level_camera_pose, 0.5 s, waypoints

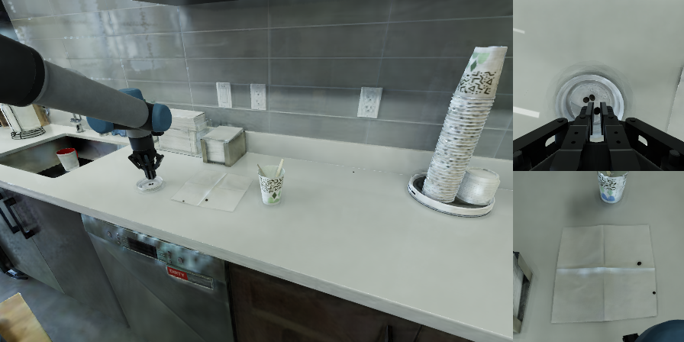R -406 436 819, 0 100 0, 99 0 -14, 8. Camera 488, -2 47 88, 100 3 0
R398609455500600500599500486008

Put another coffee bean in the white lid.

R398613455500600499599500486000
